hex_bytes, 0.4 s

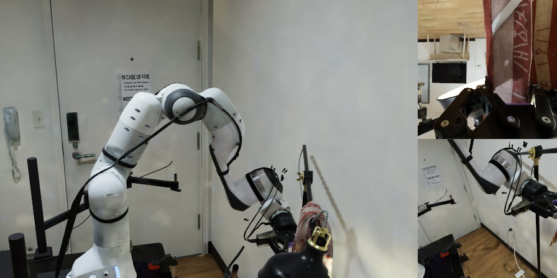R 269 664 1067, 20 34 -92, 98 0 21, 55. Camera 850, 0 26 96, 100 0 0

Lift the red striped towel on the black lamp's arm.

7F47F98048057F07FED4F
